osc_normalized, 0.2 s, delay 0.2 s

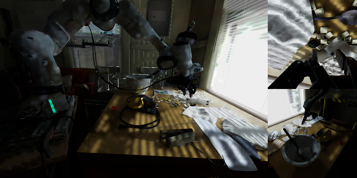R 780 -197 92, 46 10 -88, -21 98 0, 40. Camera 182 -676 324, 38 88 -28, 92 -40 2

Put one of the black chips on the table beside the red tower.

[0.017, -0.007, -0.043, -0.002, -0.006, 0.000, 0.08]
